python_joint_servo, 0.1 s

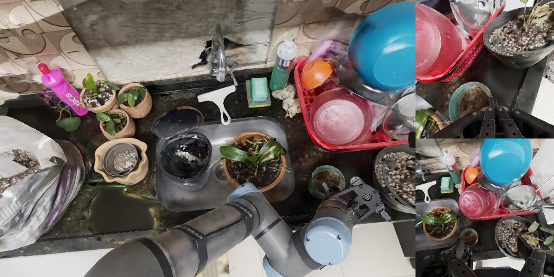R joints -73 -54 -113 -78 81 15, 373 -373 414, 45 -3 -89, 0 -100 3, 87. L joints -142 -116 -113 -1 96 5, 336 -308 124, 47 -45 -76, -79 -60 -14, 0. Camera 154 6 895, 41 7 -91, 3 -100 -7
right.servo_j([-1.268, -0.944, -1.969, -1.361, 1.415, 0.257])
right.gripper.move(0.087)
left.servo_j([-2.486, -2.027, -1.978, -0.010, 1.672, 0.085])
left.gripper.move(0.000)

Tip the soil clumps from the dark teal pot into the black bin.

left.servo_j([-2.482, -2.037, -1.962, -0.027, 1.668, 0.088])
left.gripper.move(0.028)
